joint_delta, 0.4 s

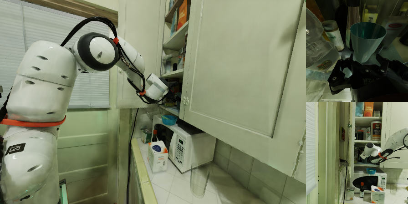R joints -2 13 3 -100 -62 158 -108, 796 -2 416, 79 -30 -53, -36 -93 -1, 88. Camera 54 -409 515, 71 69 -13, 70 -71 7

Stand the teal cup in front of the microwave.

R499539493540482512505499
